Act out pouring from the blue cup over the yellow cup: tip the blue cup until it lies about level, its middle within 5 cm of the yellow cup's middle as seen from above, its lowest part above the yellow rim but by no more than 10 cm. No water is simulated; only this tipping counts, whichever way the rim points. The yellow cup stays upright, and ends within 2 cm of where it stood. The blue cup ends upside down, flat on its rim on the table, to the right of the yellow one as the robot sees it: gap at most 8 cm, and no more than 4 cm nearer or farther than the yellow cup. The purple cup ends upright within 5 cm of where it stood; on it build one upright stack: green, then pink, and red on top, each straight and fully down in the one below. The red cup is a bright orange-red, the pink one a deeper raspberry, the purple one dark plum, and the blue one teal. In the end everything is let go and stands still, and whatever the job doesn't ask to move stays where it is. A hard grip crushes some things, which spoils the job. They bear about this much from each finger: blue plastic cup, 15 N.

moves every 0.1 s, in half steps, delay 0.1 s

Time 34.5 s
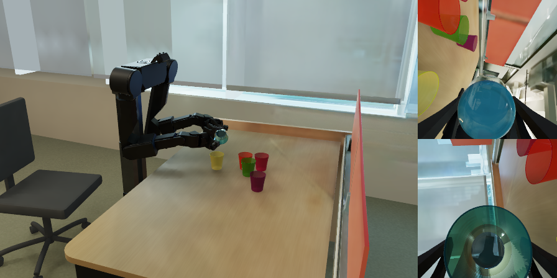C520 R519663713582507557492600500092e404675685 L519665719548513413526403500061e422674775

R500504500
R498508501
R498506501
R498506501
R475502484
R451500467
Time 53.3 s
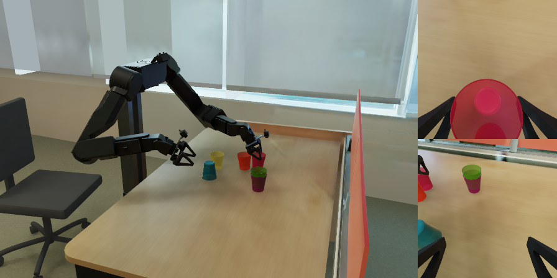C520 R486666638588547495494500400099e369648621 L569690706551586490482500402075e508646774

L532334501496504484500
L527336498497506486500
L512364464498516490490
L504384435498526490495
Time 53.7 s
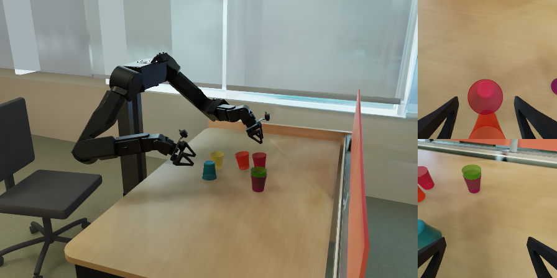C520 R486666638588547495494500400099e369648621 L571664703553584487477499403065e515637774

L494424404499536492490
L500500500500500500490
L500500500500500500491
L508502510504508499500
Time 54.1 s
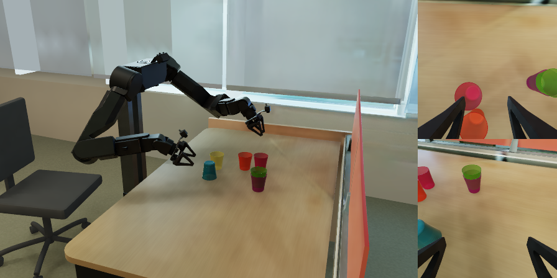C520 R486666638588547495494500400099e369648621 L570658695552583481466500406051e518632770

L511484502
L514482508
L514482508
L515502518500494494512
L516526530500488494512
